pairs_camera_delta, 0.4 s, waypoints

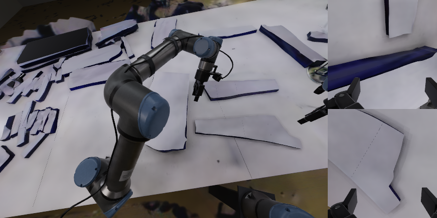R 712 56 593, -16 59 79, 88 -28 39, 87. L 186 -65 705, -19 86 47, -11 46 -88, 88. Camera 747, -10 -48 -87

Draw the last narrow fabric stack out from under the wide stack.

done
